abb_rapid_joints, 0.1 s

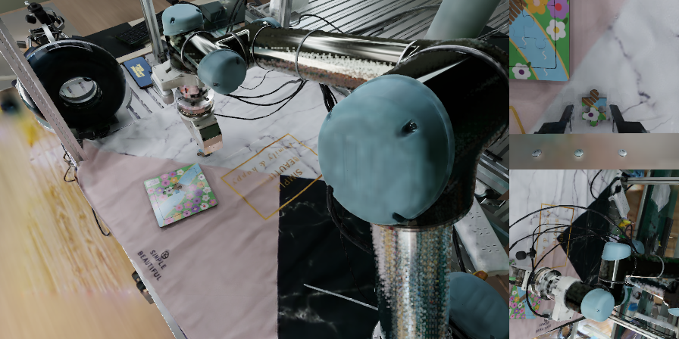R joints 0 -62 83 -111 -90 -81, 660 110 22, 0 0 -100, 99 -15 0, 40. Camera 128 376 696, 46 -39 -80, -63 -78 3
MoveAbsJ [-0.1,-62.2,82.7,-111.1,-90.3,-81.2], vmax, fine, tool0;
g_MoveTo 40.3;

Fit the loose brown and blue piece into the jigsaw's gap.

MoveAbsJ [-0.4,-62.3,83.1,-111.4,-90.3,-81.6], vmax, fine, tool0;
g_MoveTo 39.4;
